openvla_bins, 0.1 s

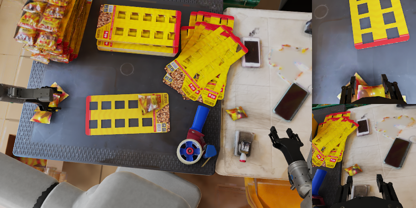R 404 88 938, -2 -64 77, 98 13 13, 49. L -372 -13 1107, 59 11 80, -3 99 -12, 53. Camera 1142, 0 -26 -96

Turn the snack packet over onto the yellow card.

127 128 128 128 128 128 160 128 128 128 128 128 128 178
